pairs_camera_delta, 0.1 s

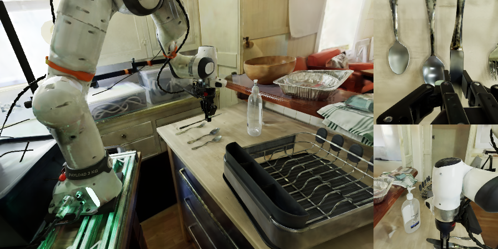R 109 -29 1027, 5 91 42, -41 -36 84, 20. Camera 509, -11 -90 -43

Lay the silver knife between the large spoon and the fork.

position x=+6 y=+12 z=+36 rotation rx=-1.0 ry=-2.2 rz=-0.7 grip=-19
